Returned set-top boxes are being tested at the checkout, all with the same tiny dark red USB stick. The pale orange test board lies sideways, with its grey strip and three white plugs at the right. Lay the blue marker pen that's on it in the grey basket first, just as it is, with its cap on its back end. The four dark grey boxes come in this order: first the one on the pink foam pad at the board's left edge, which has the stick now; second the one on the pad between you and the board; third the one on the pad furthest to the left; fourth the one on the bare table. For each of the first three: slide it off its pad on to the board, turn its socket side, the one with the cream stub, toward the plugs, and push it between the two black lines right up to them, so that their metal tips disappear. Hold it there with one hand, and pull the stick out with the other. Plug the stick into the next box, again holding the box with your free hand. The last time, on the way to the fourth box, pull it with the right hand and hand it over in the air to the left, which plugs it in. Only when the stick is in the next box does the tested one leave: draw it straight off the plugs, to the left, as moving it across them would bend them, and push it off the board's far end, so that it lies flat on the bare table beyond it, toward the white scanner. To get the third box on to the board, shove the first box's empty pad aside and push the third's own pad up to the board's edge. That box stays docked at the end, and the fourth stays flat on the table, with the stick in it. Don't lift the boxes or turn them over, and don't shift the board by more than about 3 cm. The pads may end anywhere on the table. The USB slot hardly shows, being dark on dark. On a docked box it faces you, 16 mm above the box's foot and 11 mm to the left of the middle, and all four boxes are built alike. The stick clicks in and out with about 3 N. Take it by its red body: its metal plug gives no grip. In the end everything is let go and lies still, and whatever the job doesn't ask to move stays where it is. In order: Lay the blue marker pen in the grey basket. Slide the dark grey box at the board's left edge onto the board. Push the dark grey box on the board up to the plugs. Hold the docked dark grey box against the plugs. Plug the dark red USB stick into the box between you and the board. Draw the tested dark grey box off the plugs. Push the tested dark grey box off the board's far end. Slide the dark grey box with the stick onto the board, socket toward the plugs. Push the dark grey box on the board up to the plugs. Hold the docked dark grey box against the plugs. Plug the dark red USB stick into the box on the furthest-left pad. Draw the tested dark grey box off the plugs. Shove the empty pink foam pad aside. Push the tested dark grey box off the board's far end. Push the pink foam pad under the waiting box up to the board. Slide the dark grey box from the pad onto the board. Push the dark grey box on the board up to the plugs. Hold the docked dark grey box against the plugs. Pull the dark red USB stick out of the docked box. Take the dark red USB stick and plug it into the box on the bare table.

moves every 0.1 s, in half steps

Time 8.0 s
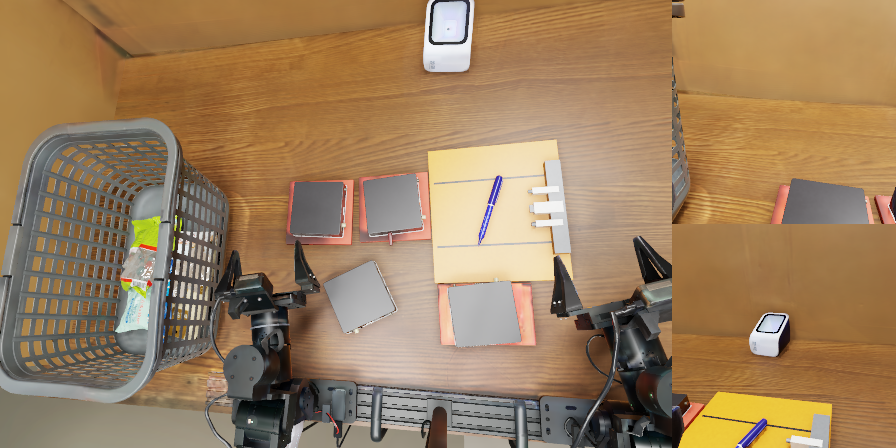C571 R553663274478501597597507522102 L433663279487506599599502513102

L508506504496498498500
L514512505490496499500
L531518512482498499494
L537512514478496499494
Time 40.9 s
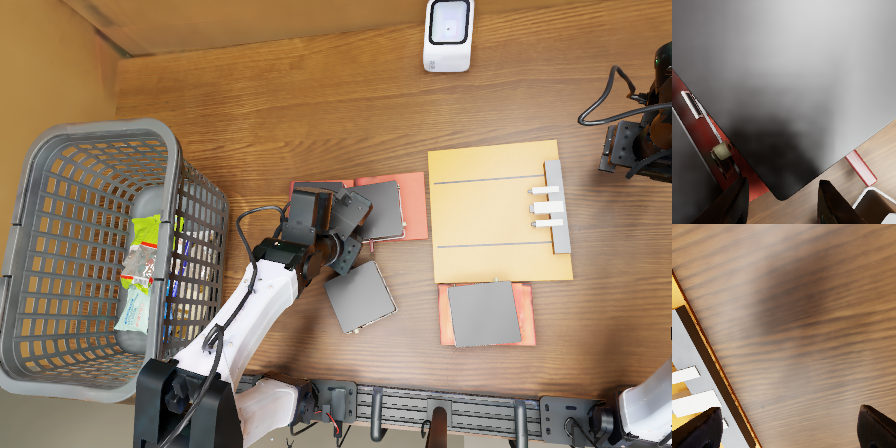C571 R575687307500600500595500470064 L460703288518594530583502444031

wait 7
L495500490
L493496480498502500500
L489496473496502500500
L484498467492502500500
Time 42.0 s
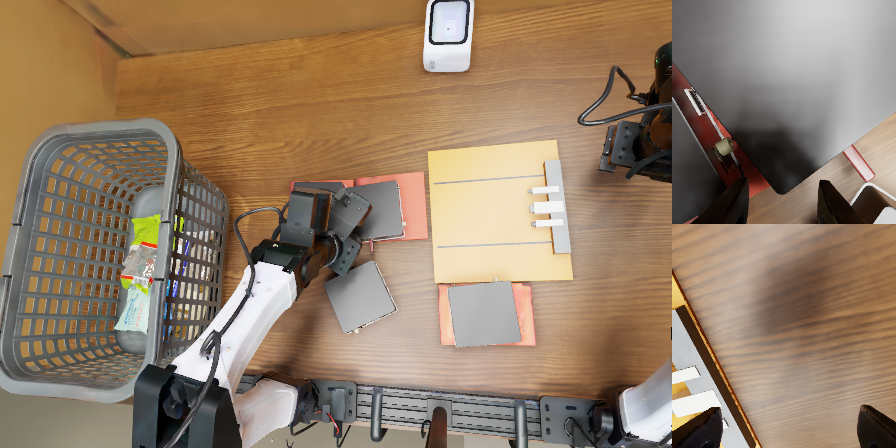C571 R575687307500600500595500470064 L460702288518594530583502444031

L484512471492502500500
L491526478494502500500
L495530482494502500500
L497532482494502500500
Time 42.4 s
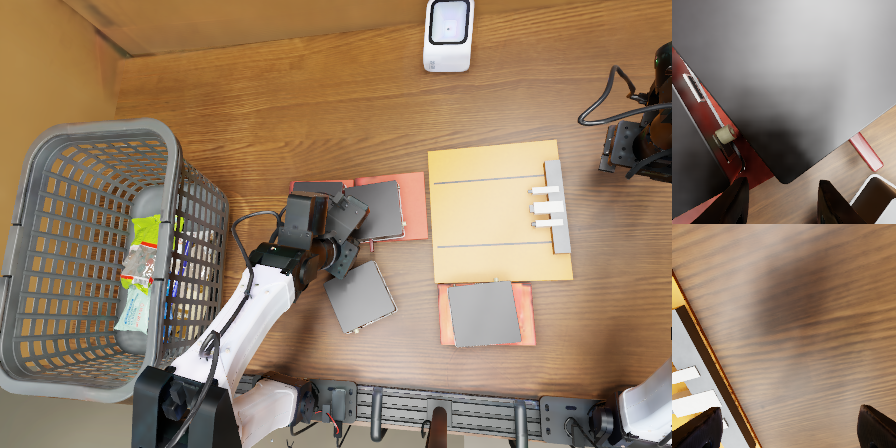C571 R575687307500600500595500470064 L459703287518594530583502445031

L495534482492502500500
L495534480492502500500
L495526482494502502500
L493520482494502502500
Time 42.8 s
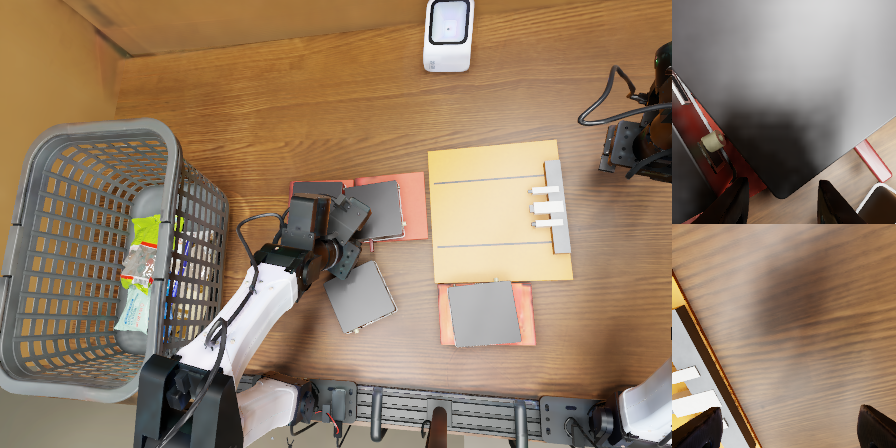C571 R575687307500600500595500470064 L459706287519594529583501444031

L493516482494500502500
L493514482494500502500
L493514482494500502500
L493514482494500502500
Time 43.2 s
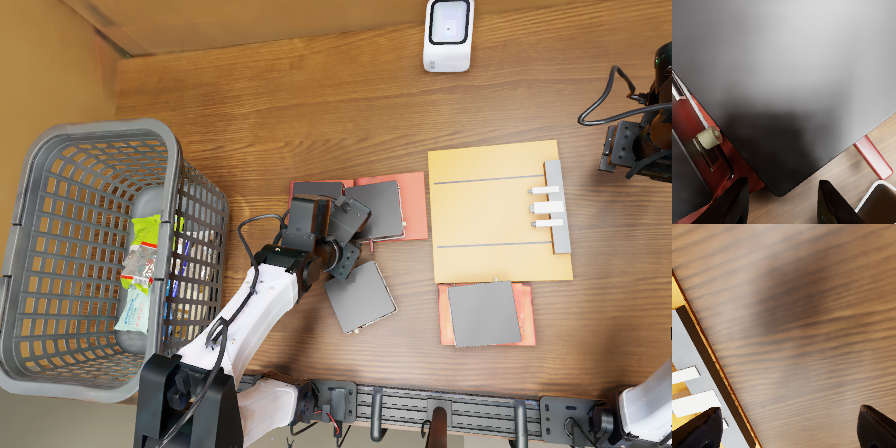C571 R575687307500600500595500470064 L459707286518594528583501444031

L493512486
L496508492
L496504496
hold
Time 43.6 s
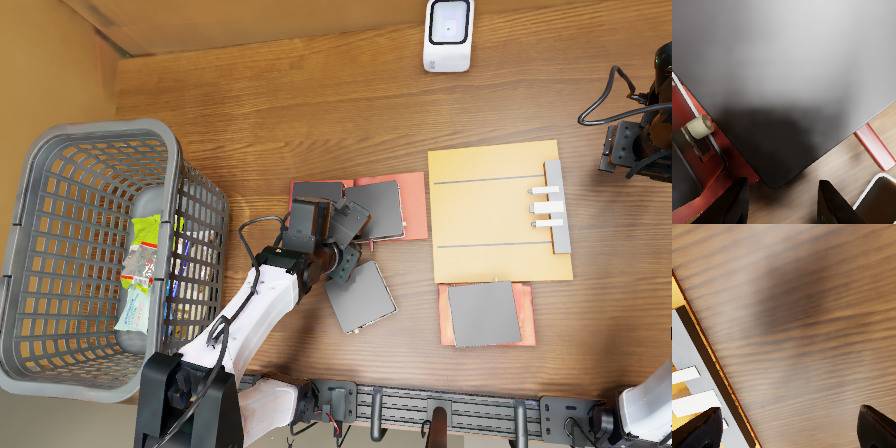C571 R575687307500600500595500470064 L458708285518595527583500444031

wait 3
L513494509500502500500
L523486521502502500500
L532484530
L538478542508500498500
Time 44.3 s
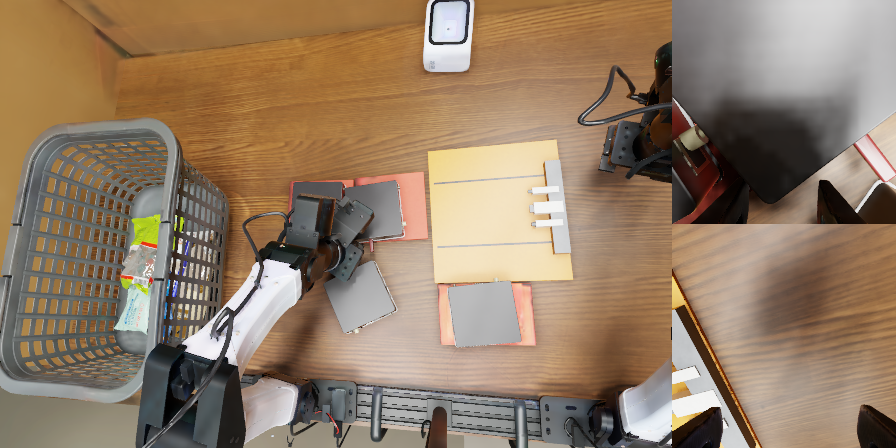C571 R575687307500600500595500470064 L460708286517595526582501443031

L540480540506498498500
L544482538506496498500
L552480541506498496500
L556480541506498494500
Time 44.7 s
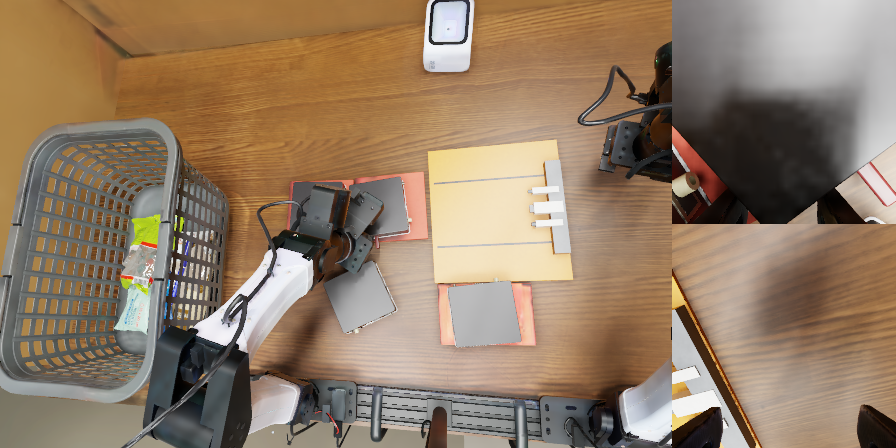C571 R575687307500600500595500470064 L464708289515596526583503444031

L550486533504500492500
L545492524502500492500
L537492518502500492500
L535490516504500492500
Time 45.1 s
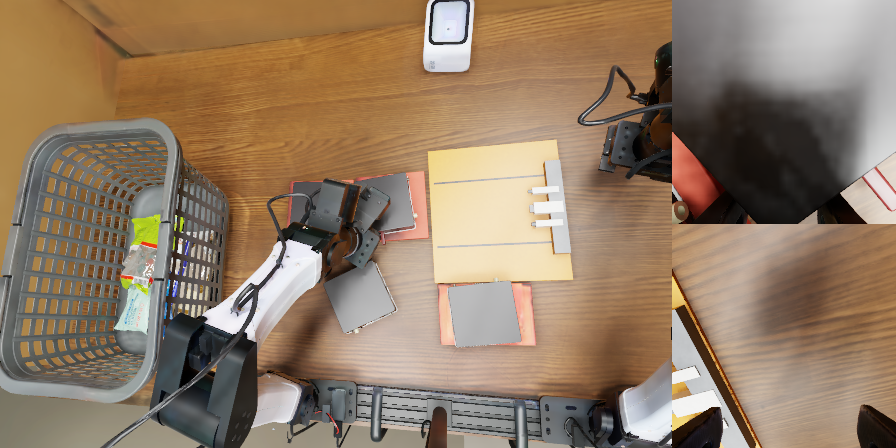C571 R575687307500600500595500470064 L466709291513596525583503444031

L533488516503502490500
L533486516505502490500
L533486516505502490500
L533486516505502490500
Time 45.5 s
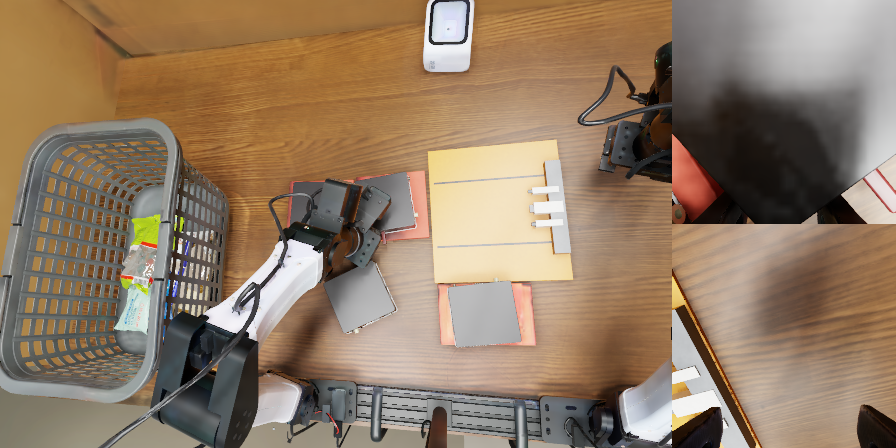C571 R575687307500600500595500470064 L467709291514596526583503445031

L529486515504504492500
L518488509502502494500
L508492506
L500496502
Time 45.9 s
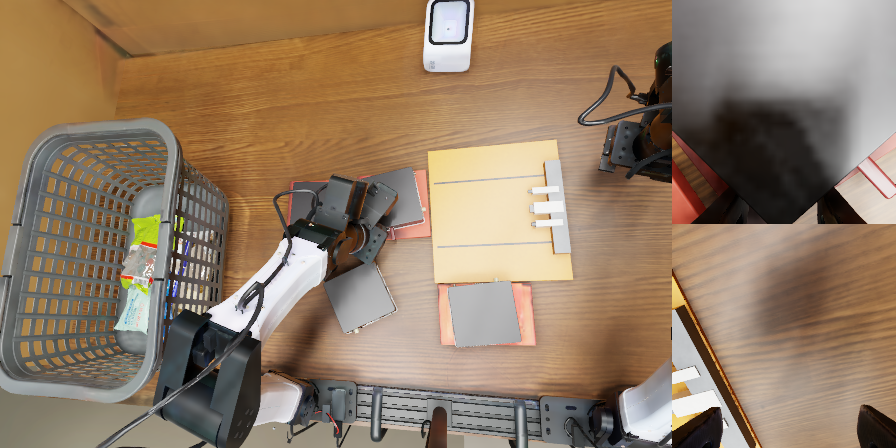C571 R575687307500600500595500470064 L470708292518595526583500443031

L498498502
L496498502
L496498502
L496498502
L496498502
L496498502
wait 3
L483498489500502500500
L469496478500504500500
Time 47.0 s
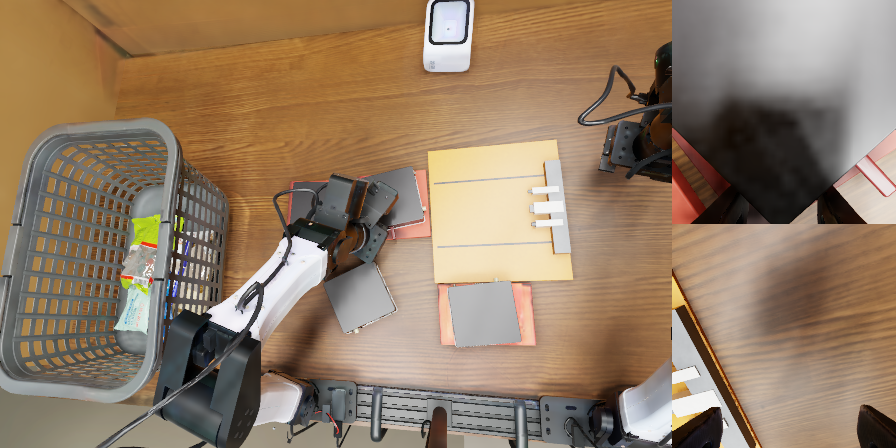C571 R575687307500600500595500470064 L470707293518595527582500443031

L469496482500524504500
L471500487498542506500
L478506493494560508508
L482504505494572508508
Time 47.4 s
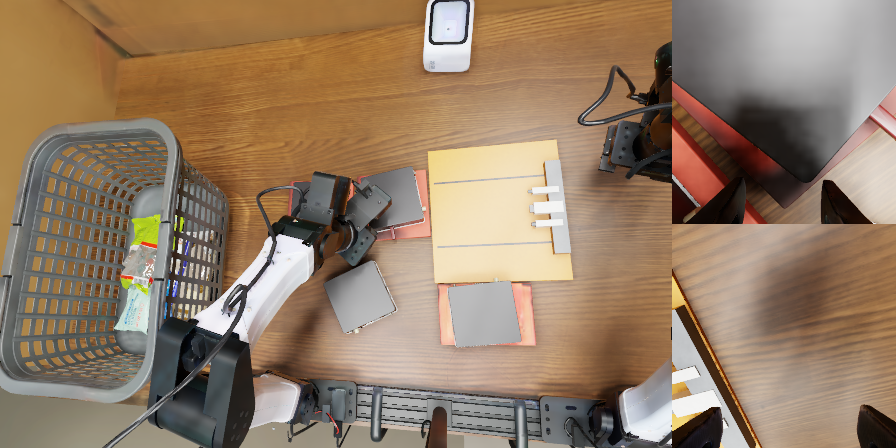C571 R575687307500600500595500470064 L466706292519596522571501430036

L485506511495576510505
L484510507495578510500
L485510513495572510500
L485510519497566512500
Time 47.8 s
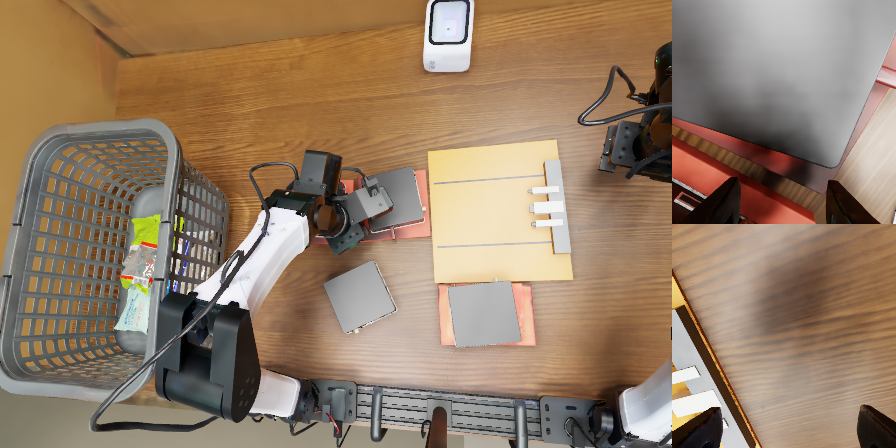C571 R575687307500600500595500470064 L463706295519598511543502410039

L489508527497556512512
L491508528497548512512
L488510531497542512516
L486512531497540514511
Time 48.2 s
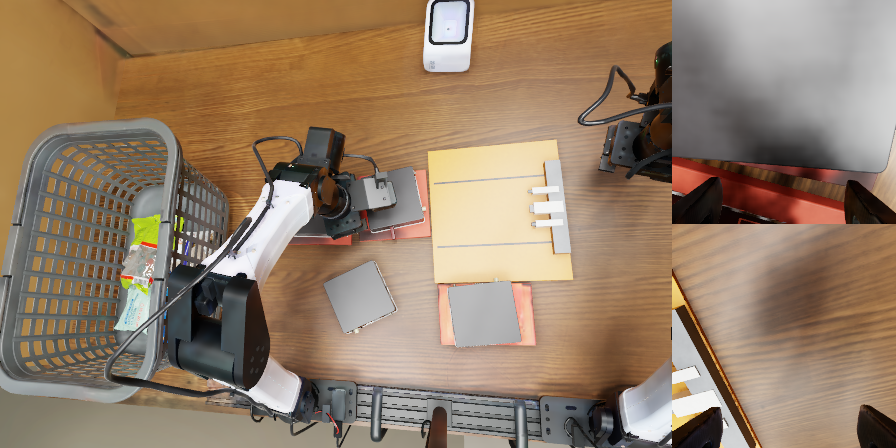C571 R575687307500600500595500470064 L463705302516599506520502402059

L489514525495534512511
L493514518495528510507
L494514506494520506500
L494514496496512504500
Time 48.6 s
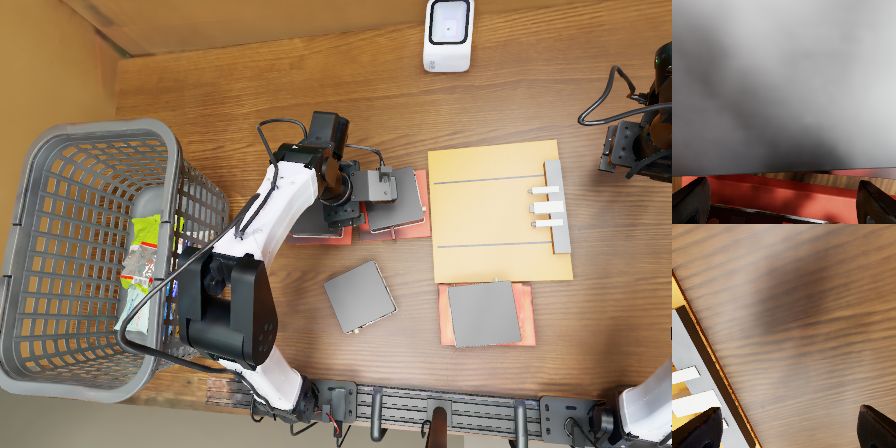C571 R575687307500600500595500470064 L463705306513599504508502400068

L496514492496508502500
L495514490494504502500
L495514488494504502500
L495514490494502502500
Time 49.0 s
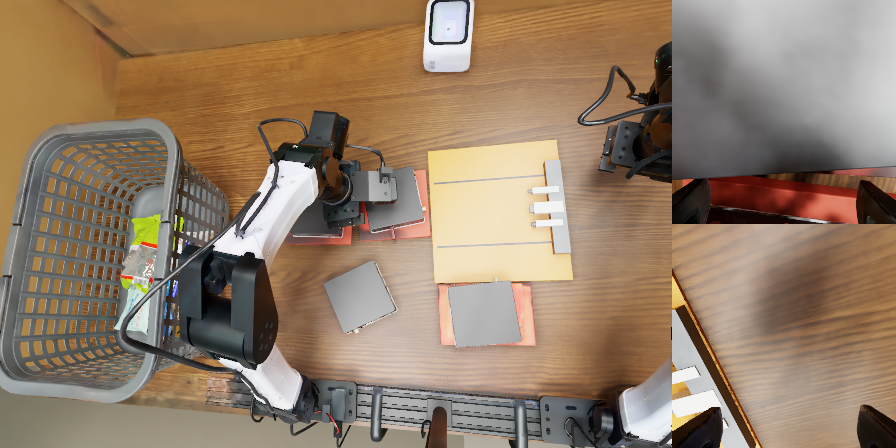C571 R575687307500600500595500470064 L463705306513599503506502400068

L495512490
L496508492
L498504494
L498502496
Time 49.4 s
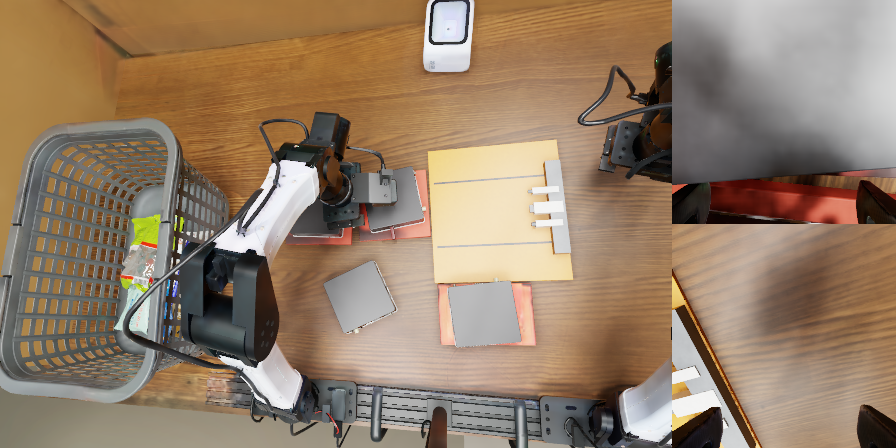C571 R575687307500600500595500470064 L463706305512599501506501400068

L498502496
L498502496
L498502496
L498502496
L498502498
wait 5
L518502503502506492500
L538500508505510484500
L553498511505514476500
L561498515505516472500
L569498514502524466500
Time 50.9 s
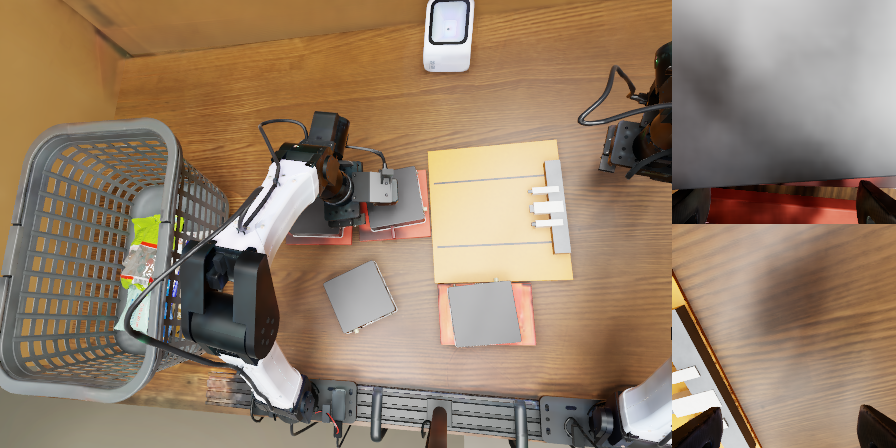C571 R575687307500600500595500470064 L464707306517599502503501400068

L583496516500534460500
L599496519500546454500
L607496516498554454500
L606494504496550460500
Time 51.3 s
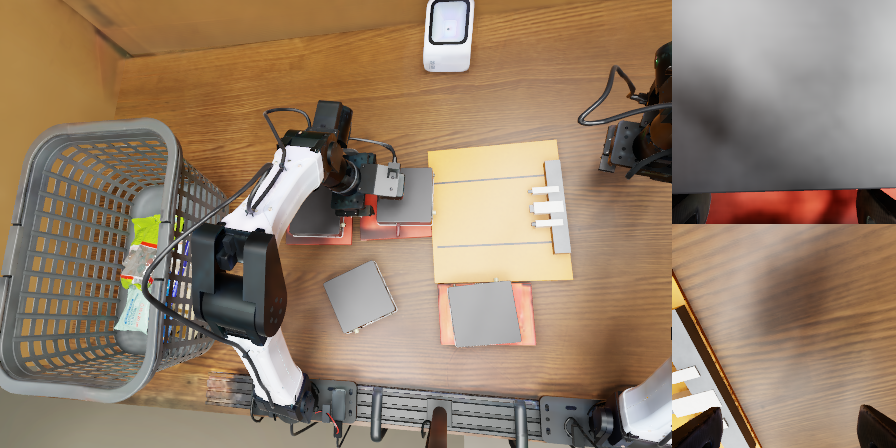C571 R575687307500600500595500470064 L472708310530595496487501401068

L602492497496544468500
L604490489499530474500
L601490487501516480500
L601488481501510482500
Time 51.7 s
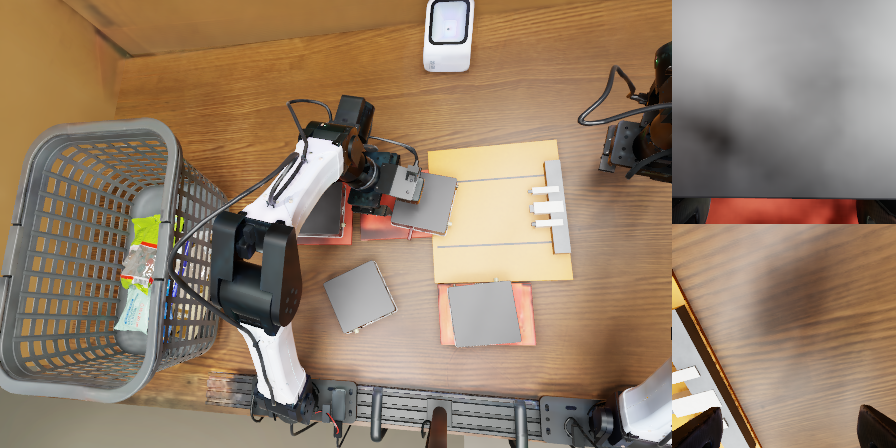C571 R575687307500600500595500470064 L483709309535593491473501404068

L599488481499504484500
L589488479497502486500
L581490476495502488500
L563492483495502490500
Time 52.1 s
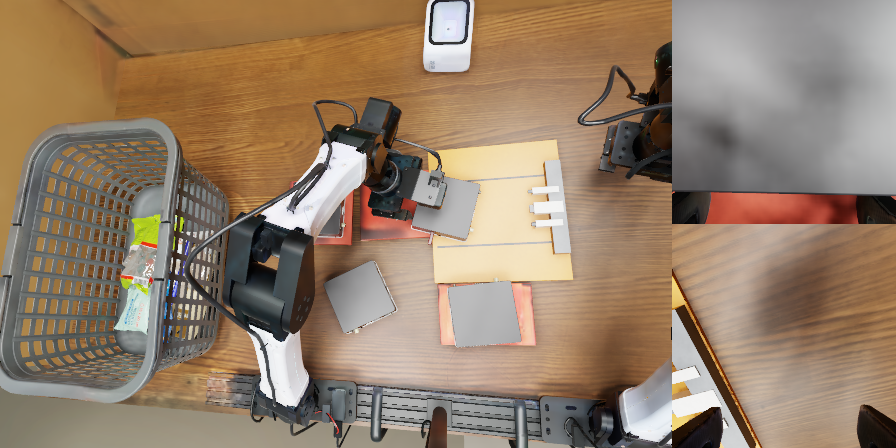C571 R575687307500600500595500470064 L492708306536593490471501404068

L548492490497500490500
L536490496499498490500
L532490498499500490500
L532490498499500490500
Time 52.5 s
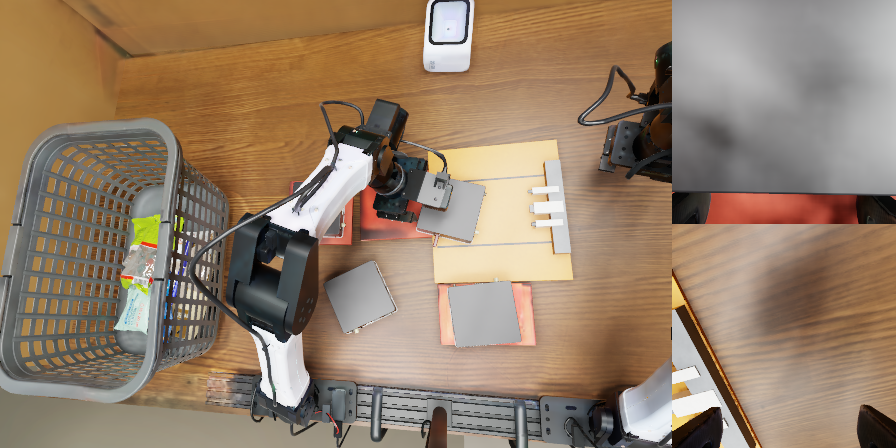C571 R575687307500600500595500470064 L493709305537592489471500404068

L530490498499500490500
L526490499499500490500
L518492499500500492500
L510494501
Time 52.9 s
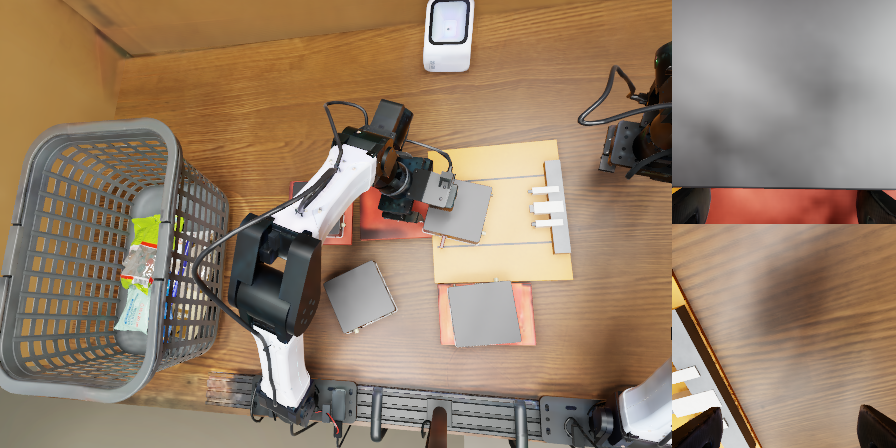C571 R575687307500600500595500470064 L496708305540591489471501404068

L506496502
L502496504
L500498504
L500498504
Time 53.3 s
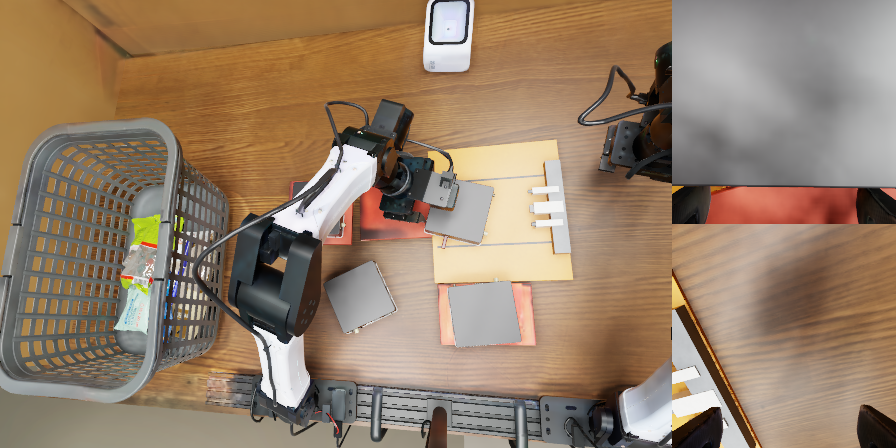C571 R575687307500600500595500470064 L497708305541590489471501404068

L500498504
L500498504
L498498504
hold
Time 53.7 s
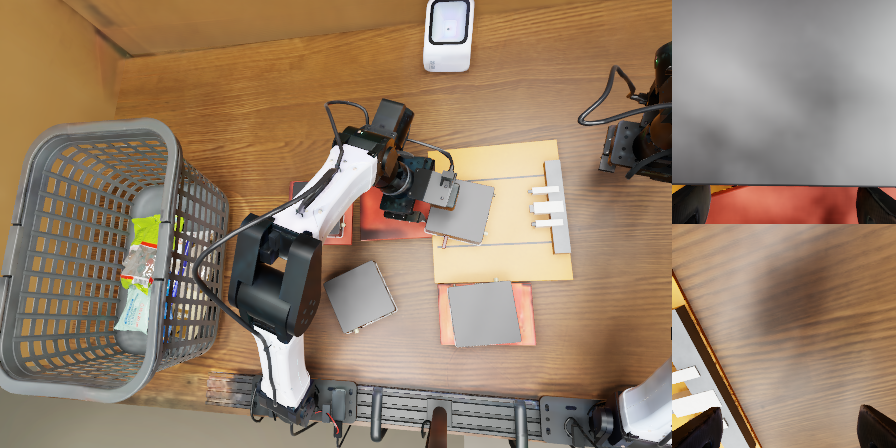C571 R575687307500600500595500470064 L497707305541590489471501404068

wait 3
L502494498499486516500
L506486492498470530500
L517494475496460534500
L524502463494452530500
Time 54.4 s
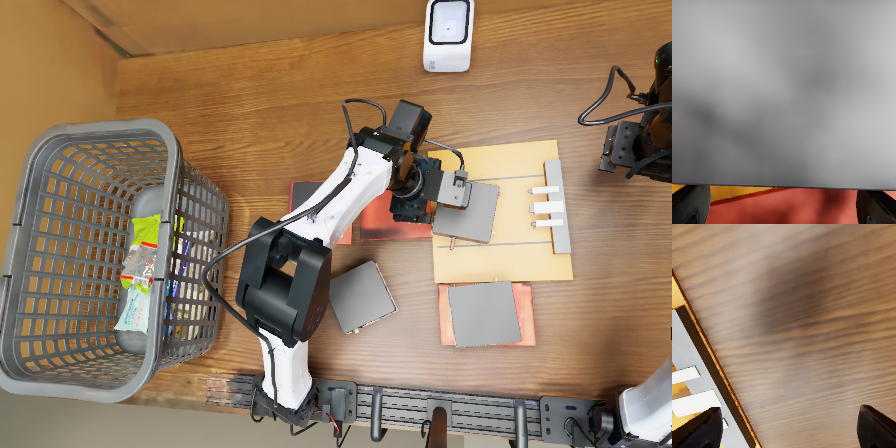C571 R575687307500600500595500470064 L500708303532594491481497402068

L530500464495460520500
L535498472499472512500
L519496481498482506500
L503494488500488504500
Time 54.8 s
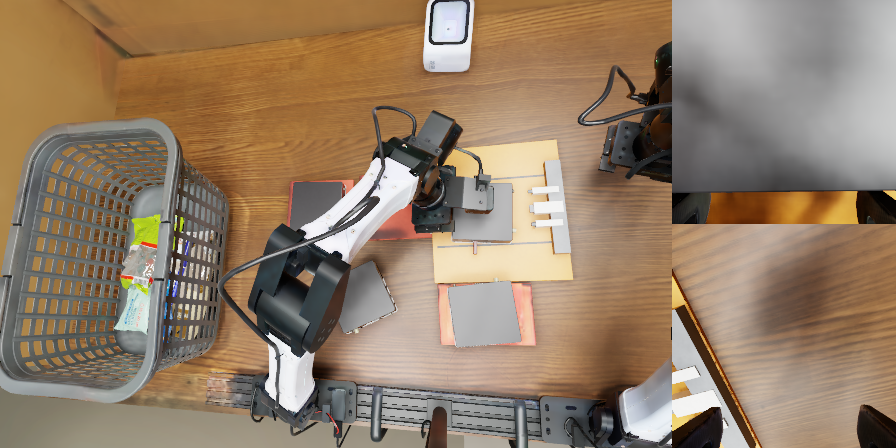C571 R575687307500600500595500470064 L506708300527596494493495400068

L496494492500492502500
L496494492
L496494492
L496494492
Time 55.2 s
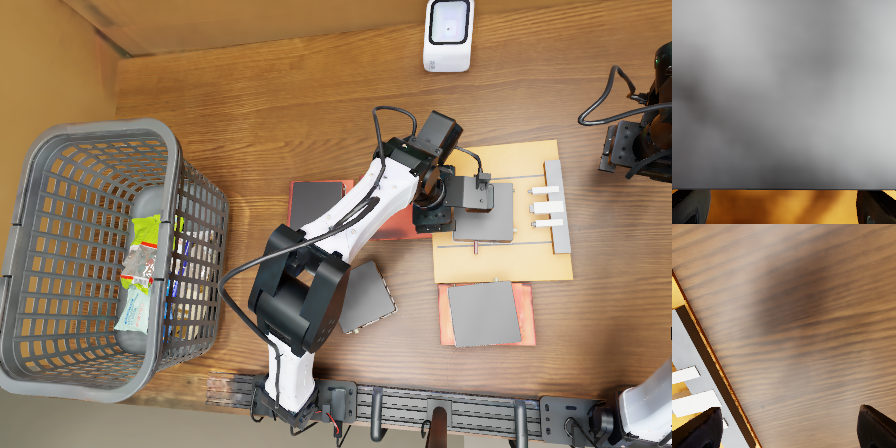C571 R575687307500600500595500470064 L506708300527596494495495400068

L496494492
L496496492
L496496496
L496496500
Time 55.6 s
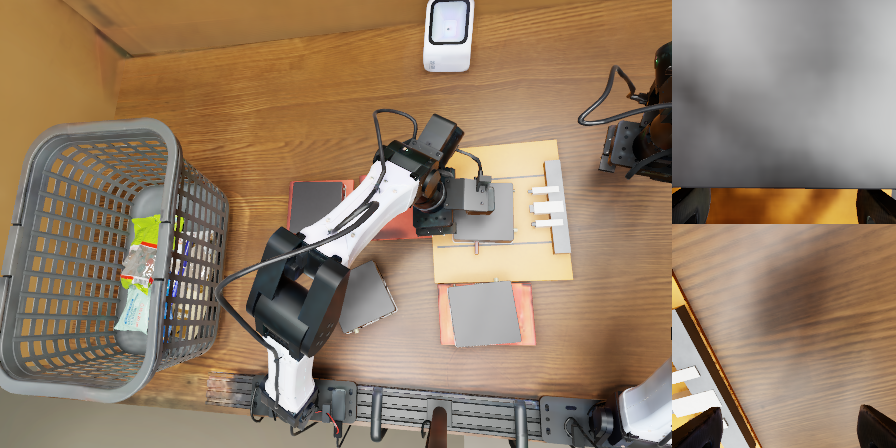C571 R575687307500600500595500470064 L506708299526596494496495400068

L496496502
L496496502
L496498502
L496500502
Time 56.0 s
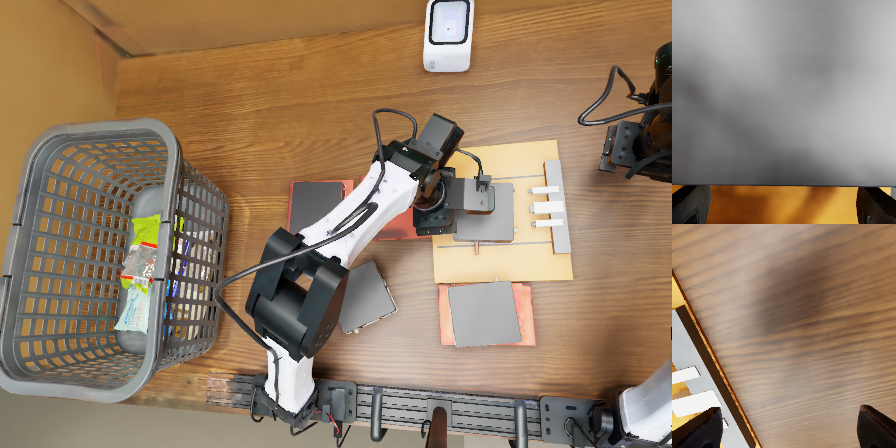C571 R575687307500600500595500470064 L506708299527596495496495400068

L496502502
hold
L496502502
hold
L506502492498492502500
L515504481498482504500
L529508484500488496500
L544508490501500488500
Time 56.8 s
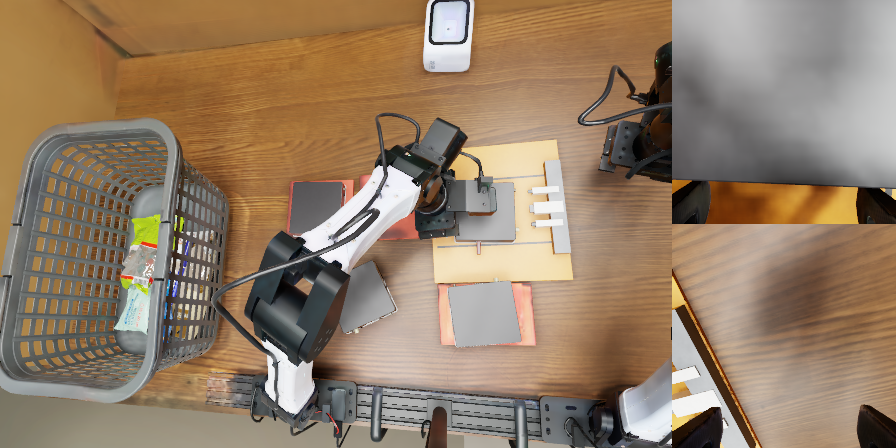C571 R575687307500600500595500470064 L507708298526597497501497400068

L552508493501506482500
L554508493499506480500
L552506497499504480500
L552504497499504480500
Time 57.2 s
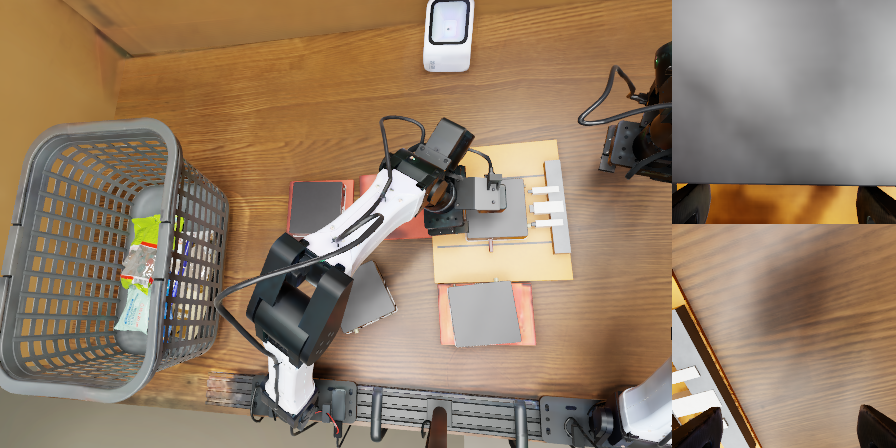C571 R575687307500600500595500470064 L512707300533594502499502400068

L542506494497502484500
L529510488495502488500
L521514485492502492500
L519514485492502494500
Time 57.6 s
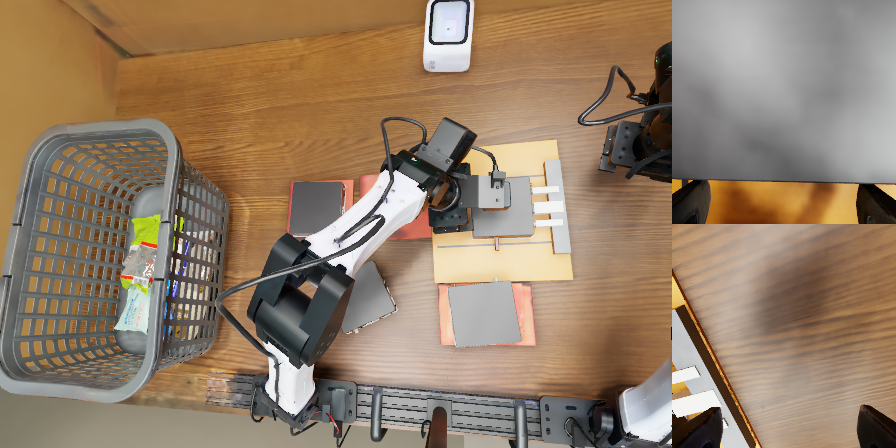C571 R575687307500600500595500470064 L514706301536593503499504400068

L519512485492502494500
L519512485492502494500
L517512485494502494500
L515512487494504496500
